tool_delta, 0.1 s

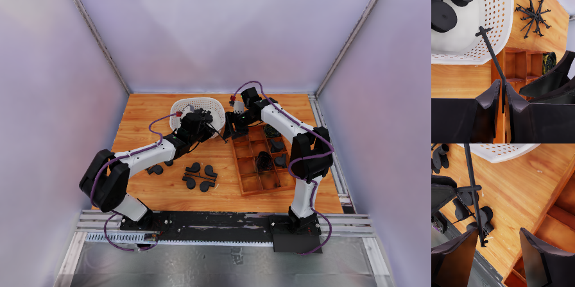R 48 724 465, -64 76 10, 73 57 36, 53. L -29 701 484, 37 50 78, 73 -68 9, 3. Camera 853, -2 86 51, 100 2 0

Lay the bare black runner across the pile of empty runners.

R502483501504507497501 L500501500500500500497
